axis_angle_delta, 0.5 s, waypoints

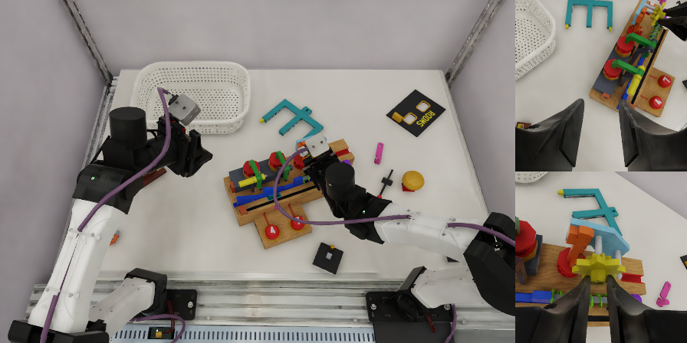R 323 -92 159, 93 26 -25, 34 -87 36, 19. L 259 175 294, 65 -63 -42, -67 -74 7, 37. Camera -182 46 958, 50 1 -86, 1 -100 -1

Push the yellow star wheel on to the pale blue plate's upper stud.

right position: 1.4 0.5 0.1; rotation: -0.68 -0.65 0.35 0.5; gripper: 0.5
left rotation: 0.25 -0.55 0.79 0.1; gripper: 3.8
